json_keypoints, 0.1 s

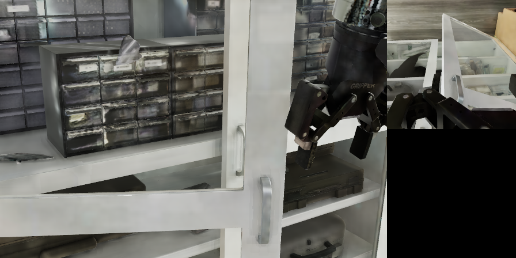R 419 76 329, 19 5 -98, -6 100 4, 86. Camera -3 461 545, 86 -41 -31, -43 -90 0
{"arm": {"points": [395.7, 69.7, 446.6, 422.1, 23.3, 326.8, 416.0, 128.7, 331.3]}}

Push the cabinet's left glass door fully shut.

{"arm": {"points": [406.9, 75.4, 460.6, 444.6, 49.3, 345.2, 441.1, 112.8, 347.2]}}
